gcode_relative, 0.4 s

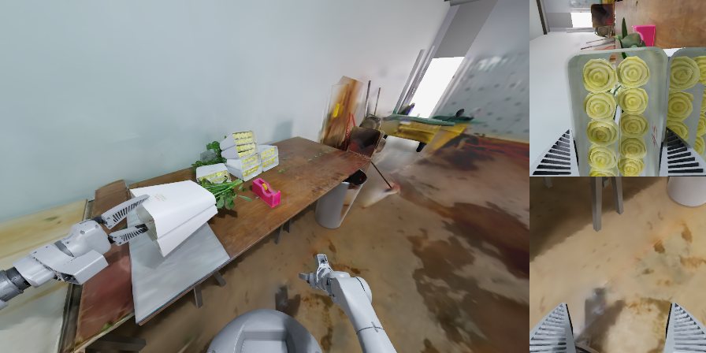R 416 -242 -215, 47 -2 -88, -1 -100 1, 119. L 403 410 260, 90 -42 -15, -11 11 -99, 104. Base. Camera 51 24 642, 84 -1 -55, 0 -100 2

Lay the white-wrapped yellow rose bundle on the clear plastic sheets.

T1 G91 G1 X0.0 Y0.0 Z0.0 A0.0 B0.0 C0.0 S119.8
T2 G91 G1 X-13.4 Y1.1 Z-17.6 A0.4 B0.1 C-1.8 S64.5
